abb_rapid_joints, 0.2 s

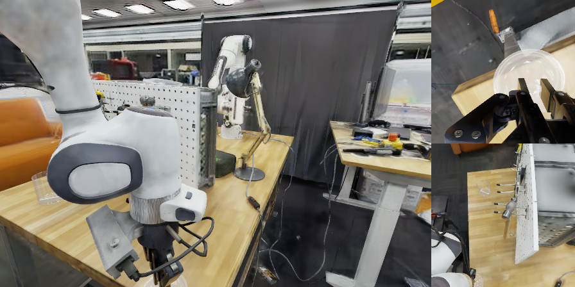R joints -34 27 1 -143 0 170 -13, 382 -246 39, 0 0 -100, 35 94 0, 20. Camera 150 -494 433, 83 48 -29, 51 -86 3
MoveAbsJ [-34.0,27.2,1.3,-143.1,-0.5,170.5,-13.5], vmax, fine, tool0;
g_MoveTo 20.2;

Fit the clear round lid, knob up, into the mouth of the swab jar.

MoveAbsJ [-27.5,18.0,1.8,-149.7,-0.1,167.8,-7.0], vmax, fine, tool0;
g_MoveTo 0.0;
